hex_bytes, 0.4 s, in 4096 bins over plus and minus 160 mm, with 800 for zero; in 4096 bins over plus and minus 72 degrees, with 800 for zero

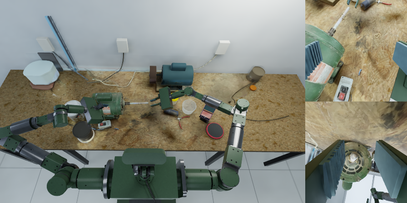R 22 1075 647, -82 57 0, 12 18 -97, 34. L -248 911 487, 63 70 33, 46 0 -89, 86. Camera 1169, 2 85 52, 100 -2 0

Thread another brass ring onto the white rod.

7EFA7C87964F8A546A9FB800800800800800800000
